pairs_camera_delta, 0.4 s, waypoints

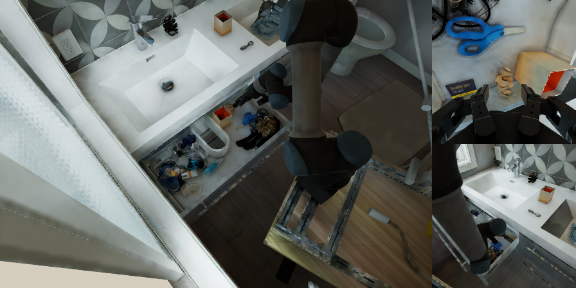R 118 -205 1410, -54 39 74, -65 37 -67, 52. Camera 983, 2 -45 -89

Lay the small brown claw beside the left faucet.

position x=-26 y=+20 z=+38 grip=+1
